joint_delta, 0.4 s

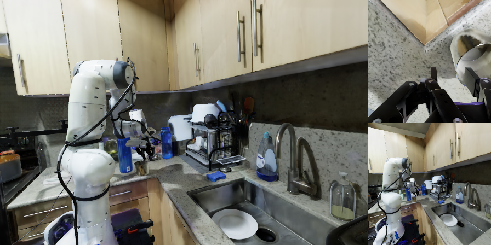R joints 21 8 34 -134 -17 156 22, 329 480 274, 18 21 -96, -70 71 2, 38. Camera 36 -669 632, 45 89 -11, 89 -46 -6

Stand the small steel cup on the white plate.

R524523494530465471541499
